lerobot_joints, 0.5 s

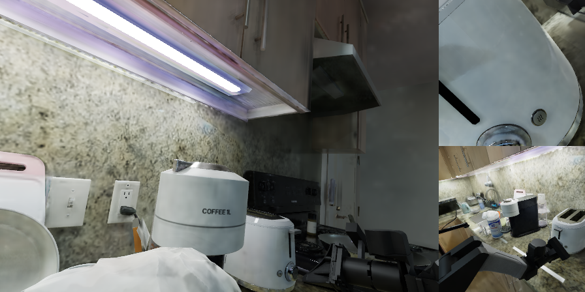R joints -8 133 80 41 -3 37, 626 -51 63, 98 -8 -19, -18 -78 -60, 6. Camera 398 542 295, 70 -70 15, -71 -69 11
{"j1.pos": -8.0, "j2.pos": 132.9, "j3.pos": 80.3, "j4.pos": 41.4, "j5.pos": -3.3, "j6.pos": 36.9, "grip.pos": 8}

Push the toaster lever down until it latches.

{"j1.pos": -6.4, "j2.pos": 122.3, "j3.pos": 94.9, "j4.pos": 11.5, "j5.pos": -1.8, "j6.pos": 17.6, "grip.pos": 0}
